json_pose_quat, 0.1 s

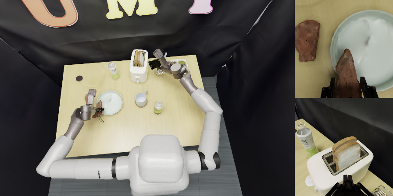R 688 -22 220, 62 63 -47, 72 -70 0, 0. L 412 386 70, 38 -6 -92, -14 -99 1, 53. Camera 29 38 1234, 35 -2 -94, -8 -100 -1
{"right": {"position": [0.688, -0.022, 0.220], "rotation": [0.200, -0.789, -0.334, -0.475], "gripper": 0.000}, "left": {"position": [0.412, 0.386, 0.070], "rotation": [0.018, 0.978, -0.069, 0.195], "gripper": 0.053}}

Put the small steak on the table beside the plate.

{"right": {"position": [0.689, -0.021, 0.220]}, "left": {"position": [0.380, 0.446, 0.069], "rotation": [0.014, 0.980, -0.061, 0.188], "gripper": 0.012}}
